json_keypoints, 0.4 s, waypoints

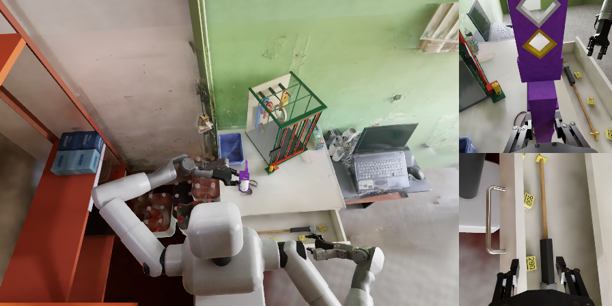R 93 -401 17, 37 59 -72, 88 3 47, 51. L 361 -79 200, -6 -91 -42, -100 7 -1, 30. Camera -133 -25 1241, 52 -1 -85, -5 -100 -1
{"right": {"points": [49.1, -471.6, 103.5, 62.1, -401.9, 0.4, 124.3, -400.0, 33.8]}, "left": {"points": [368.1, 29.6, 250.5, 336.1, -77.5, 200.1, 385.8, -80.9, 200.4]}}

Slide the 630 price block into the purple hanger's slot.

{"right": {"points": [109.8, -465.0, 143.2, 107.0, -437.2, 21.2, 170.2, -415.9, 45.2]}, "left": {"points": [367.4, 30.4, 249.3, 350.8, -78.2, 200.0, 370.8, -79.5, 200.2]}}
